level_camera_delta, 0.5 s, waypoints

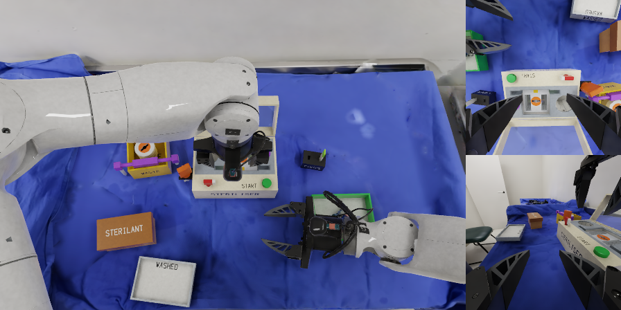R 78 751 130, -95 28 15, 16 0 99, 52. L -1 685 259, 0 100 -1, -100 0 0, 88. Camera 825, 0 93 37, 100 0 0

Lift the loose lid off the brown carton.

R500500500500500500499 L495508479494493498501
